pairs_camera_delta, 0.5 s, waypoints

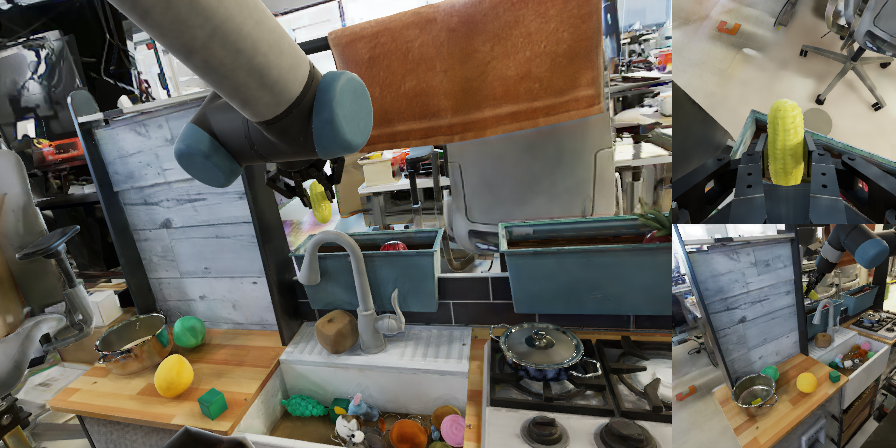R -31 -49 717, 25 55 79, 95 -28 -11, 29. Camera 428, -19 -93 -30

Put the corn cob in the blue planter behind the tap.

position x=+7 y=+22 z=+23 rotation rx=-0.1 ry=-0.1 rz=+0.0 grip=-29
